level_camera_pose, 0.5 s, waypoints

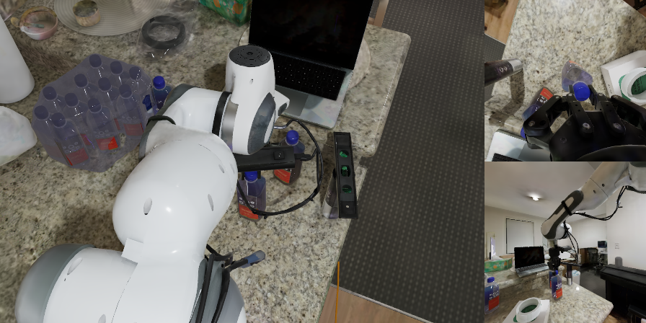R 19 860 555, 2 100 -3, -100 2 -9, 31. Camera 1034, 0 83 56, 100 0 0
R505715389502600497400502491031

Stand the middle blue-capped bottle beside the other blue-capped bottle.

R504712392500600500401500487000
